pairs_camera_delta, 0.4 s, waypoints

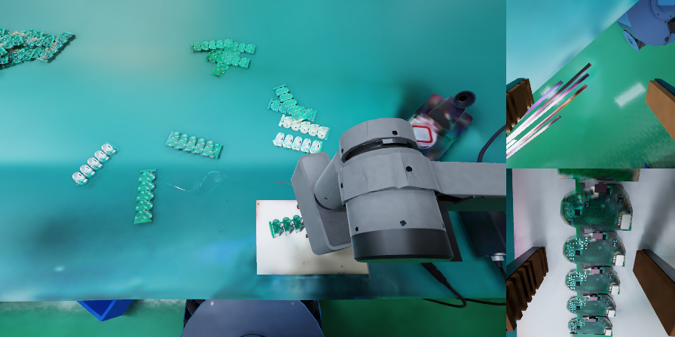R 103 100 469, 0 41 91, 22 89 -40, 51. L -490 126 282, 4 65 76, 77 46 -44, 68. Base. Head 0 66. Camera 482, 0 -41 -91

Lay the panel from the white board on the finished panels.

R: position x=+0 y=+0 z=+0 rotation rx=+0.1 ry=+0.0 rz=+0.0 grip=-13 | L: position x=+0 y=+0 z=+0 | base forward=+0 left=+0 turn_left=+0.0 | head pan=+0.1 tilt=-0.1
